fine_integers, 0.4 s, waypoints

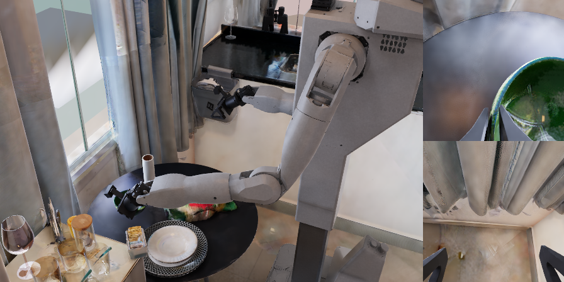R 594 -268 188, 78 -5 -62, 4 -99 12, 89. L 671 454 106, 62 -14 -77, 9 -96 25, 11. Base. Camera -196 1527 1349, 34 -75 -56, -91 -41 0
59377,-26785,18834,27443,1383,13190,8885,67142,45415,10622,27662,2457,9416,1065,0,0,0

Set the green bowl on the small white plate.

59378,-26783,18843,27442,1383,13192,8885,67589,45398,11222,27538,2532,9551,157,-44,-19,-3
